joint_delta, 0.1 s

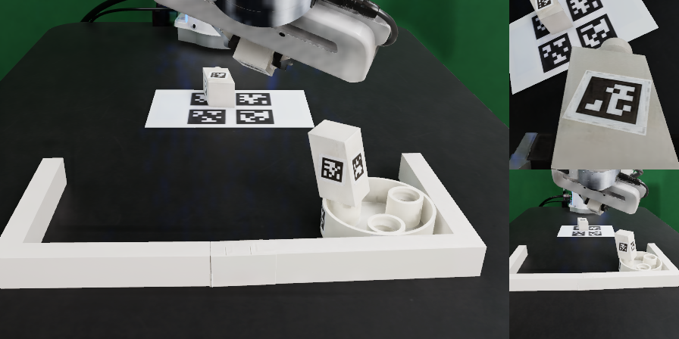R joints 21 41 -28 -95 16 86 60, 510 -10 147, -71 5 -70, 36 89 -30, 33. Camera 1060 -76 312, -88 10 -47, 11 99 2

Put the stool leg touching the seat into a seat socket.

R577462466479473594634467
